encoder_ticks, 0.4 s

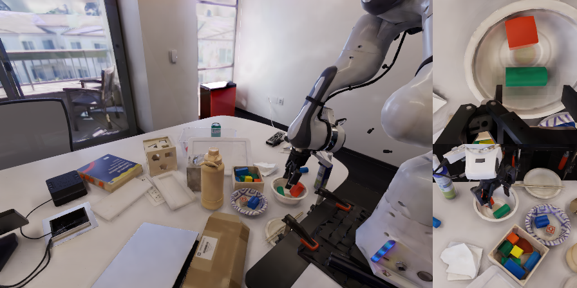R joints -51 39 17 -148 -1 186 -79, 367 -177 82, 13 13 -98, -64 77 2, 68. Camera 38 530 647, 65 -59 -48, -66 -75 2
1463,2487,2238,368,2040,4167,1155,68

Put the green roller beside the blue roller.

1464,2496,2230,358,2031,4198,1143,68
